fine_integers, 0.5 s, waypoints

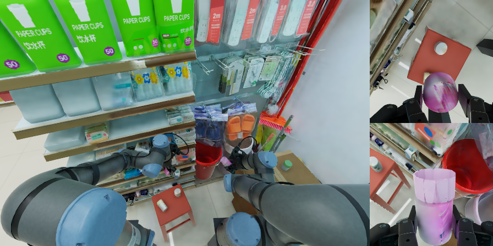R 350 -323 922, 37 36 -86, 80 -60 9, 41. L 332 53 905, 0 -1 -100, -64 -77 1, 47. Camera -101 -70 1786, 69 1 -72, -1 -100 -3
35038,-32279,92217,-25612,-13236,-7671,4102,33234,5282,90458,29454,-10619,-7,4729

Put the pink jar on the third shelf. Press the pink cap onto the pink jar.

39256,-17339,96217,-23005,-13900,-10583,91,38263,7209,105458,27694,-14319,1680,708
